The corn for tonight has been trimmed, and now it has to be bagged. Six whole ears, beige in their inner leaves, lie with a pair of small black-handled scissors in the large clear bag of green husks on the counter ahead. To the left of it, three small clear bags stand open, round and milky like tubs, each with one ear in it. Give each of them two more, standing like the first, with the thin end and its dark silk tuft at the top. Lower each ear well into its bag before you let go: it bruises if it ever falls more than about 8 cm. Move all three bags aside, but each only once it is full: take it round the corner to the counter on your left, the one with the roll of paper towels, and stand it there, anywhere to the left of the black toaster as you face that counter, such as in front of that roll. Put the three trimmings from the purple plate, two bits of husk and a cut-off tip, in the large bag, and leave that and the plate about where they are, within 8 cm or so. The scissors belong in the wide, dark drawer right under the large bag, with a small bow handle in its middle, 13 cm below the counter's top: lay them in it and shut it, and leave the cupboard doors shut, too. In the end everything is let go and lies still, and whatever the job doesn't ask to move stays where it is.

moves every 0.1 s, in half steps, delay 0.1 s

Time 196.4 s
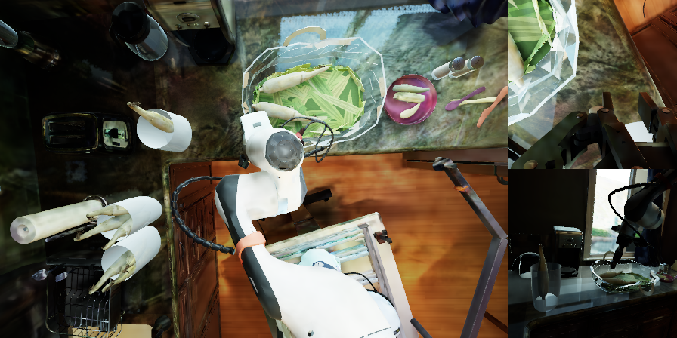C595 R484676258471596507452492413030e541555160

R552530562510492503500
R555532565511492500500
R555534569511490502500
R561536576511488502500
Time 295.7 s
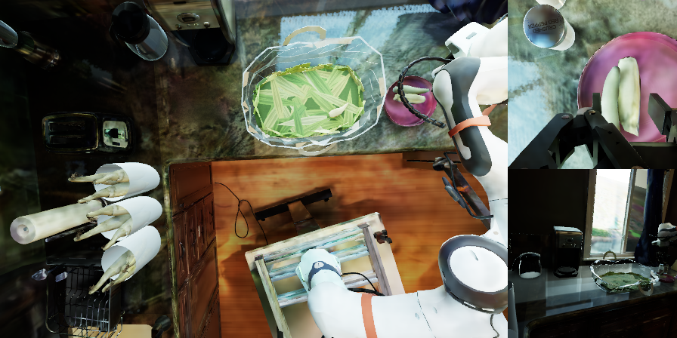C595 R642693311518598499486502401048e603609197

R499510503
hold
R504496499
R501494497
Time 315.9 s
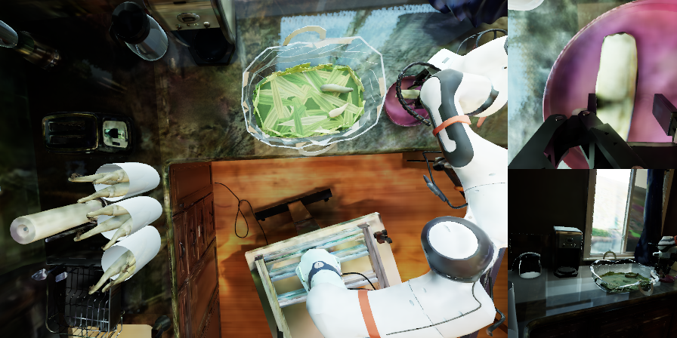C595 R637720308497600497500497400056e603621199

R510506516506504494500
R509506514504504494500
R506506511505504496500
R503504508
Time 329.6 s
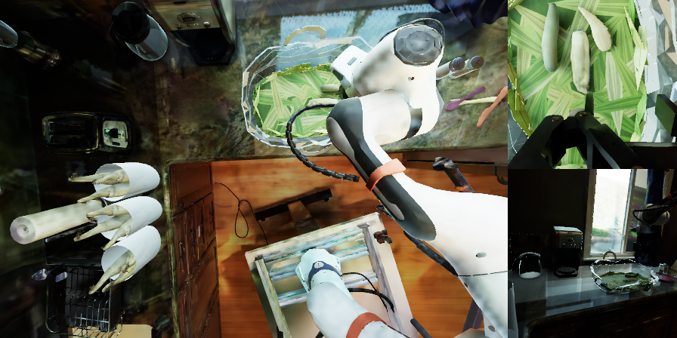C595 R555673290499600499498499400060e575567179

done
